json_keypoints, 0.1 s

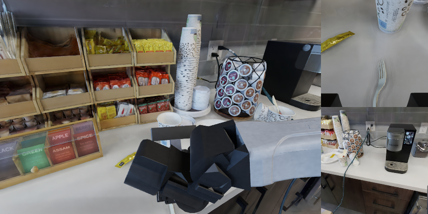R 399 397 36, 72 -22 -65, -30 -95 -1, 27. Camera 180 538 400, 79 -40 -46, -44 -90 2
{"arm": {"points": [312.1, 423.5, 114.4, 406.1, 419.0, 36.3, 392.0, 374.3, 36.0]}}

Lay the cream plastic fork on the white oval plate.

{"arm": {"points": [318.0, 425.1, 94.1, 411.8, 420.4, 15.8, 397.7, 375.7, 15.7]}}
